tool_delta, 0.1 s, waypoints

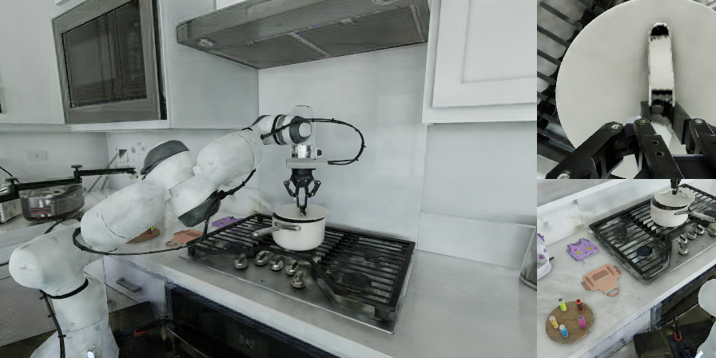R 120 259 975, 1 100 0, -100 1 5, 22. Camera 465, 0 17 99, 100 1 0

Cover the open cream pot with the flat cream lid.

R487510493499500501478
